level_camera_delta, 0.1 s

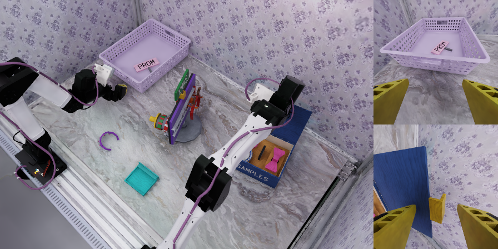R 316 814 660, 39 56 73, 29 -82 48, 72. L -304 986 886, 44 43 79, 86 4 -51, 93. Camera 1057, 0 82 57, 100 1 0

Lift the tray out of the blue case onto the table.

R485485466504514518501 L500500500
